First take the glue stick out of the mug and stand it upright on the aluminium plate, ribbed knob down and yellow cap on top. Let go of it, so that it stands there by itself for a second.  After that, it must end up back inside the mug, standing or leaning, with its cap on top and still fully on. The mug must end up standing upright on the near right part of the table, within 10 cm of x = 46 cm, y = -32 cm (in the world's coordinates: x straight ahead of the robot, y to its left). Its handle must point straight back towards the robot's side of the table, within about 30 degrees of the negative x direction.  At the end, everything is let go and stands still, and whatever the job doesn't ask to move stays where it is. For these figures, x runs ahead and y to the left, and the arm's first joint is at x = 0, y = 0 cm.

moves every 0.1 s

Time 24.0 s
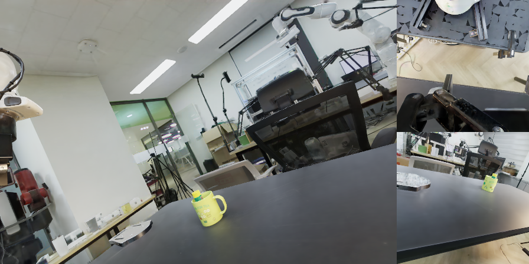C497 R394480351484596478414497551089e351406259

R508506510498495501500
R516512520496490502500
R524518530494486503500
R530520536491483503500
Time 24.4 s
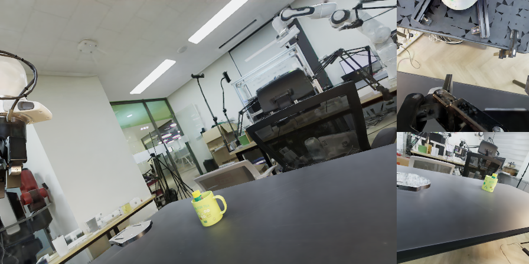C497 R398484354484596476410496544089e355403265

R531519538491483503500
R532518540490482502500
R532517541490482502500
R532517541490481502500
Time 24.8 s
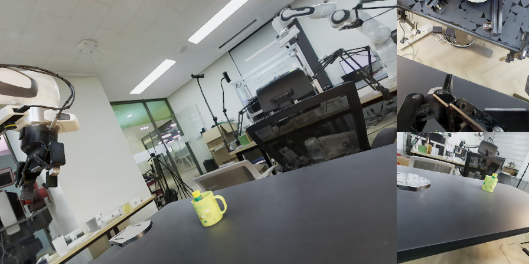C497 R406490364486593466404497529089e365397281

R532517542491481502500
R533518543491481501500
R533518543491482501500
R533518543491481500500
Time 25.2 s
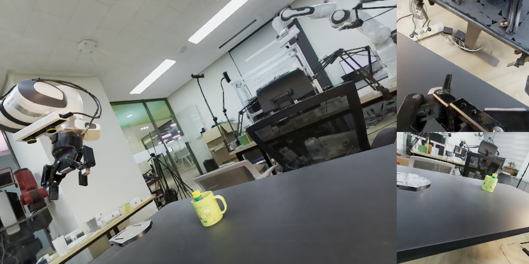C497 R414496374492590456401497513089e375396299

R533518543491481500500
R533518543491481500500
R533518543490482499500
R533518542490482499500
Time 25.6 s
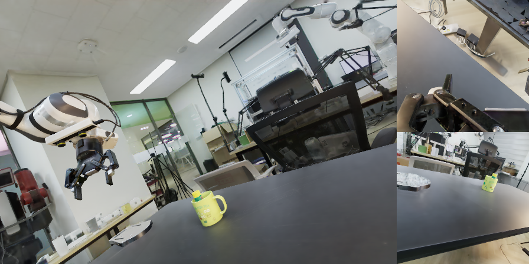C497 R423503385501586449400498495089e383399314

R532517541490482499500
R532516540490482499500
R532515540489482499500
R532514539489483498500
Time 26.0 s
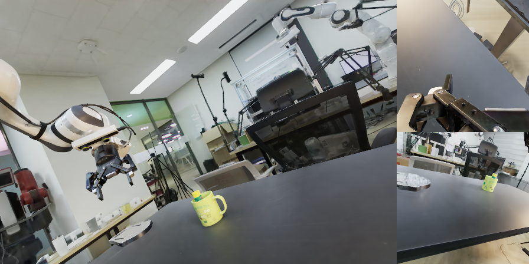C497 R431510395512582444403499477089e389405328

R532514540489483498500
R532515540490483497500
R531515540490483497500
R531515540490483497500
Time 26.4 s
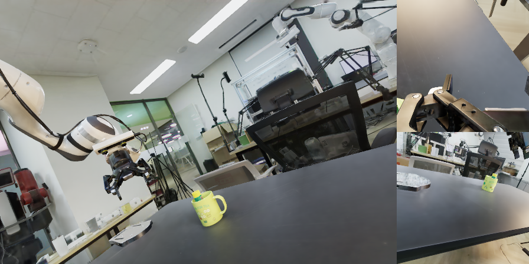C497 R440516405524577441408499461089e393413340

R531515540490483496500
R532514540490483496500
R532515540490483495500
R533515540491483495500
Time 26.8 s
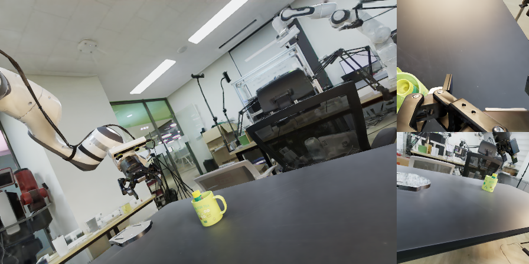C497 R448522416538572441416499445089e395423350

R532515540491484495500
R533515540491484494500
R532514540492484494500
R529512537493485494500
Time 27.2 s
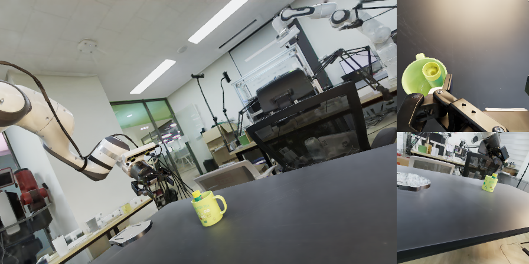C497 R456528426550565444426499433089e396432357

R524509532494488495500
R521507528496490496500
R519505526497491496500
R518503523498492496500
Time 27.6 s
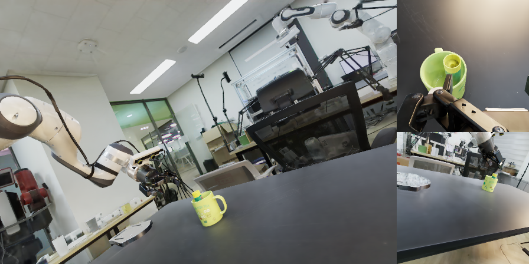C497 R461531432557561446433498426089e396439362

R516502521498493497500
R514502518498494497500
R513501517498494497500
R512501516498494497500
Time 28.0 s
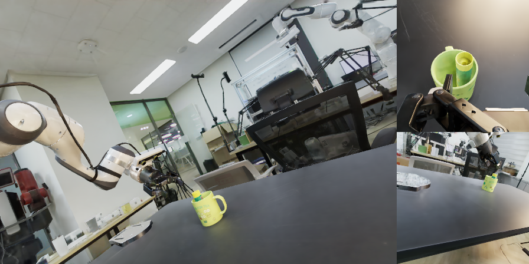C497 R464533435561560448436498423089e396443363

R511501515499494497500
R511501515499495497500
R509499512499496498500
R508498510499497498500
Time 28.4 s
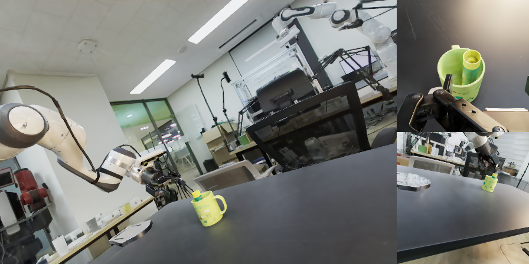C497 R465534437563559449438498421089e396445364

R507497509499497499500
R506496508499497498500
R505496508
R505496507
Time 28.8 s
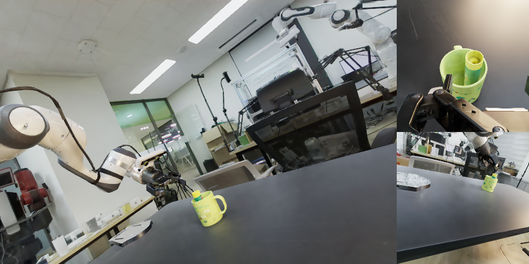C497 R466533438564558450439498421089e396445365

R504498506
R503499504
R502500502
hold
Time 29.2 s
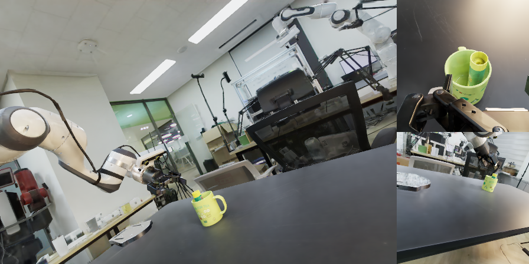C497 R467533439566557450440499420089e395446365

hold
hold
hold
R506505495500500501474
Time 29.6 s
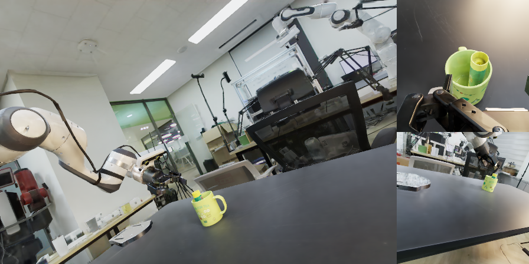C497 R467533439566557450441499420088e396447365

R513511491500500501474
R519517486500501501477
R521520482500501501488
R520519482
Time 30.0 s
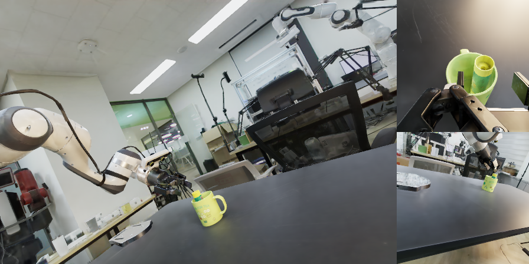C497 R472537437565557450440498420063e397448365

R513513486
R509510488
R506508490
R505508490
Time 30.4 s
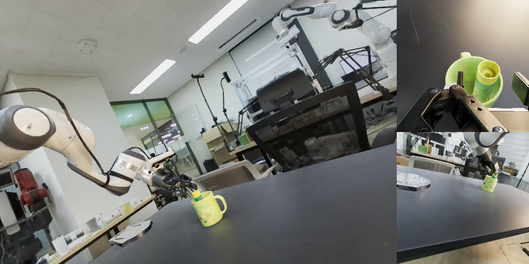C497 R476540434565557450440498420063e399448365

R505508490
R505508490
R505508490
R505508490
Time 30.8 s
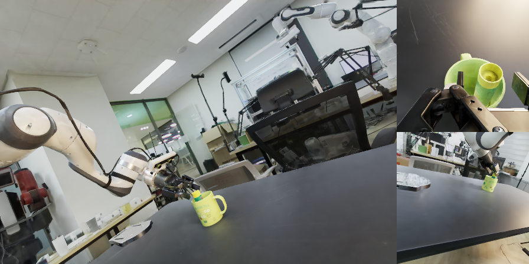C497 R478542433565557450441497420063e400448364

R504507490
R502506492
R501504493
R499503494
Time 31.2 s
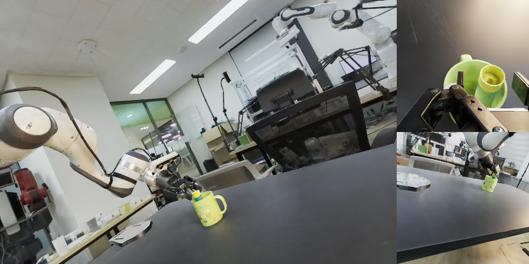C497 R479543432565557450441497419063e401448364

R499502494
R499502494
R499502495
R498500496
R498498497
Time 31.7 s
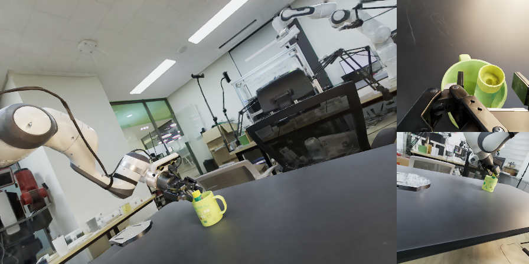C497 R479544431565557450440498420063e401448364

R497497498
R497497499
R498498500
hold
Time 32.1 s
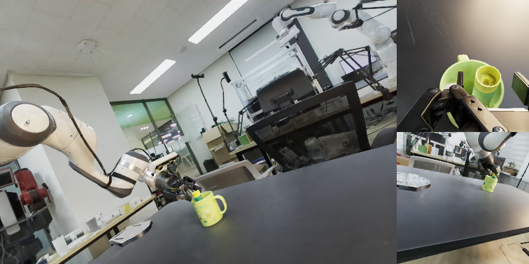C497 R479543431565557450440498420063e401447363

hold
hold
hold
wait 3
R501501501500500500460
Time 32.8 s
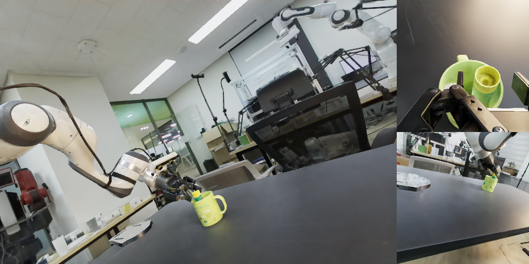C497 R479543430565557450440498420062e401447363

R501501501500500500460
R501501501500500500460
R501501501500500500460
R500501501500500500461
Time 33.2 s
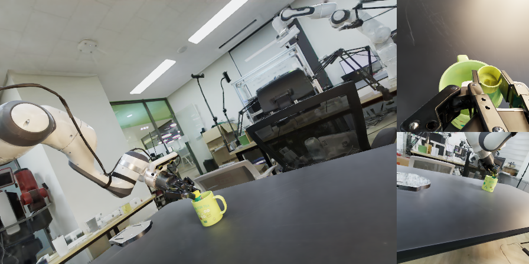C497 R479543430565558450440498420030e401447363

R500501501500500500471
R500486501500500500471
R500472501500500500471
R500451500
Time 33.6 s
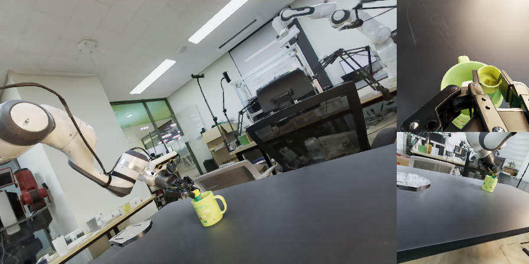C497 R479541431565558451440499420029e401445363

R500434499
R495430495500500503490
R490433492501500505490
R481452488504501511490
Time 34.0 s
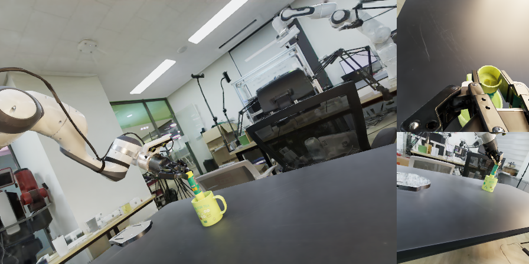C497 R480523434566560454441502419029e400437359

R474469484506502516490
R469485482509502520490
R467496483512501522490
R465501484514501524490
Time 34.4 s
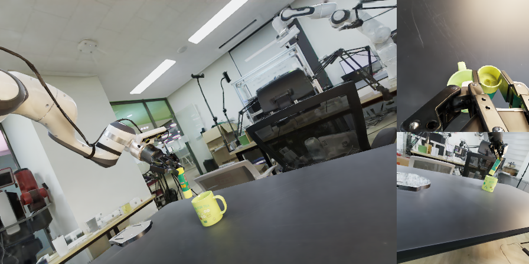C497 R473518432554574460439501421029e401427351

R464503484515500524490
R462506484515500524490
R460508483516500524490
R458515483516500524490
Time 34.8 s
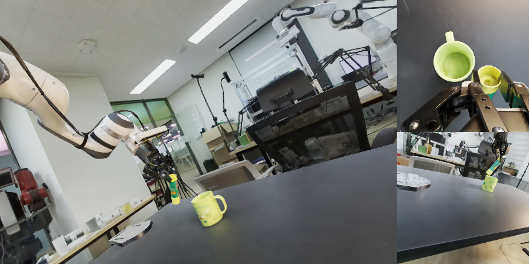C497 R464521431534590473438500422029e403419342

R457521482516500523490
R457526482516500522490
R456530482516500522490
R466521484511500516490
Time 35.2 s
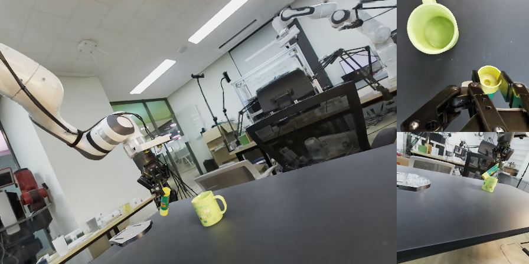C497 R453530429514598489437500422029e404414335

R467520485511500516490
R466521487513500517490
R471515490511500514490
R471518488512500514490
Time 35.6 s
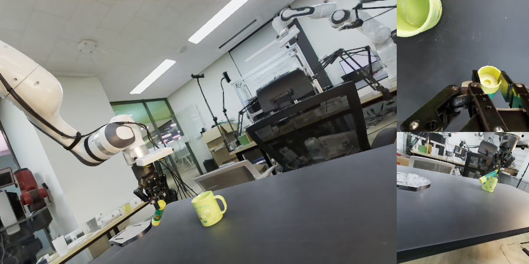C497 R444538427499600500436499423029e406412331

R469520488513501516490
R474515490511500513490
R475520489512500514490
R475525491514501516490
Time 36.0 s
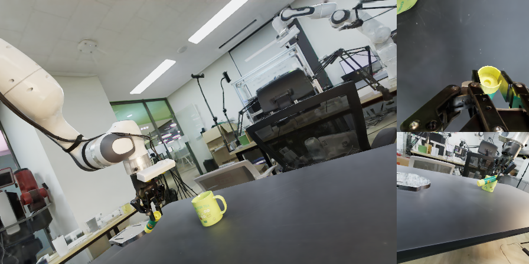C497 R437544426484598512436499423029e409412328

R475533493517501519490
R479540494517501519490
R487532496513501514490
R491531499511501512490
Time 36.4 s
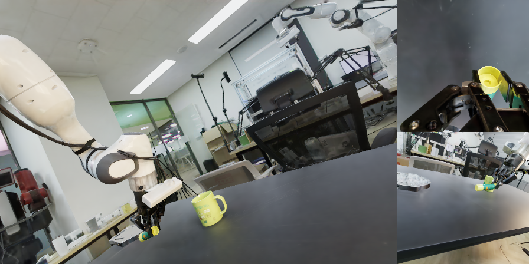C497 R431554423469591526435499424029e418416325

R492526502510500511490
R491524504510500510490
R493520504509500508490
R495518504507500506490
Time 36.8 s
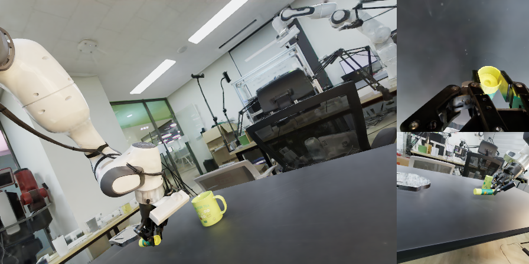C497 R429561423461586533435500424029e427422324

R496515504505500505490
R496512505504500504490
R497510506504500504490
R498510506504501503490
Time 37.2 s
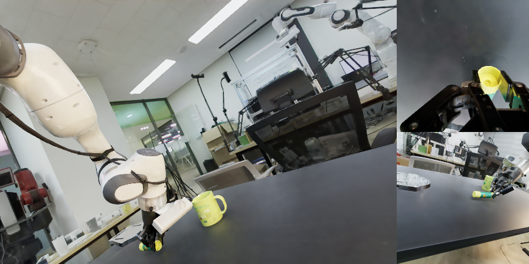C497 R428565423459584535435499424029e431426323

R499510505504501503490
R499511504504500503490
R499508504503500503490
R500505504503500502490
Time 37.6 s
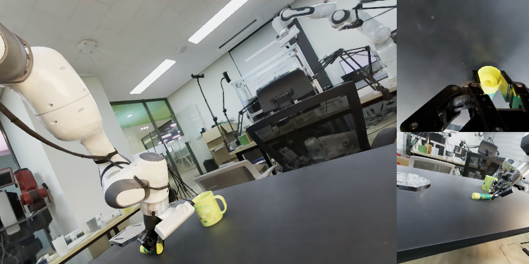C497 R428567423458583536434500425029e433429323

R500502504
R500501504
R499501503
R499501503
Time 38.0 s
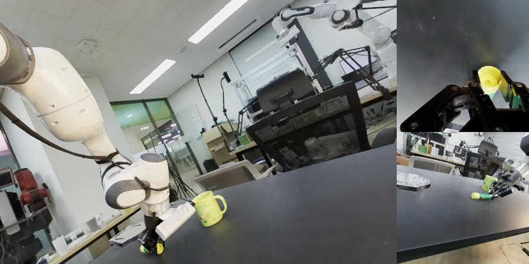C497 R428568423457582537434500425029e434430323

R499501503
R500501502
hold
hold
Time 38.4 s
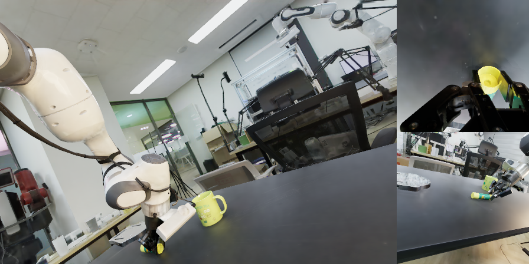C497 R428568424457582538434501425029e434430323

hold
hold
hold
R499500500499500500534
R499500500499500500534
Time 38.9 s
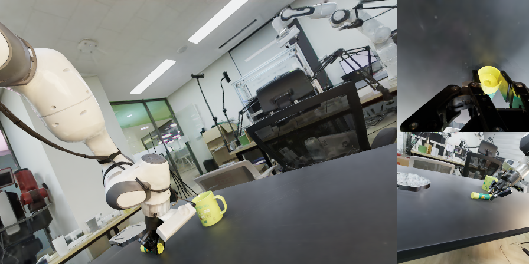C497 R428568424457581538434501425034e434430323

R500500500499500500534
R500500499499500500525
R499497500496500496515
R497493501492500492506
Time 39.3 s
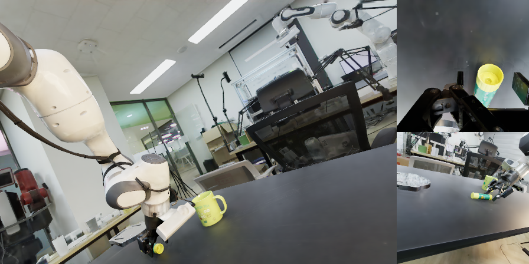C497 R427568425457582538435501424064e432429325

R495489503487501487500
R493485504483500482500
R493483505481500478500
R493484504481500476500
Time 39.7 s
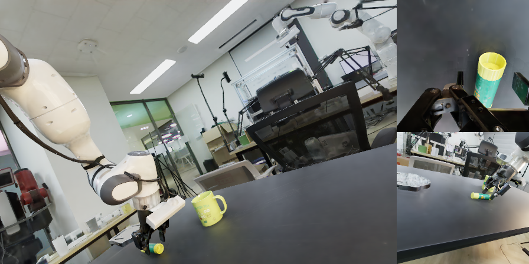C497 R424566427470592525435499424064e419424334

R494487503481501476500
R496491500481501477500
R497495498480501478500
R499498498480502478500
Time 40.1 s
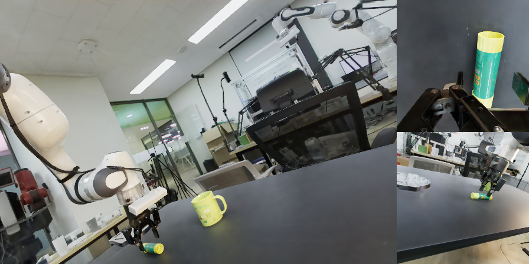C497 R420564430492599507435500424064e401419344

R500500499479502478500
R500500500480502478500
R501502502480502478500
R502504503480502477500
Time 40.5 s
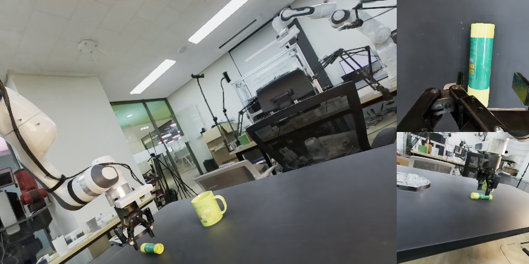C497 R417562431512599489435499424064e388421350

R504507505480502476500
R505508506480502476500
R505509508480501476500
R506509509480501475500
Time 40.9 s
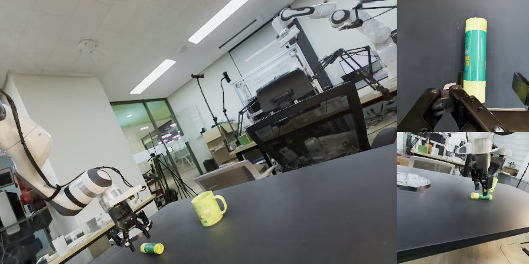C497 R413562432531590470435497424064e379428357

R508511510482501476500
R509513510484501478500
R511513509486501480500
R512513508488501482500
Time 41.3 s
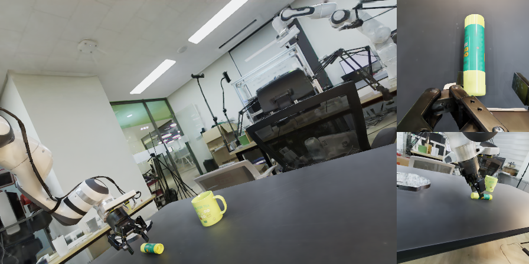C497 R411564434545578457435496424064e372440365

R513512507490501484500
R513511506491501485500
R512510505492501486500
R513507504494501489500
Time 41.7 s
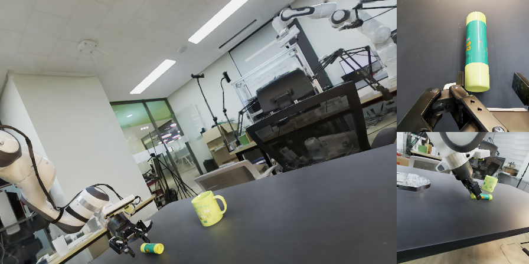C497 R410567436552570451435496424064e368450369

R513505503496501491500
R514502502498501493500
R515500500499502494500
R515499498499501494500
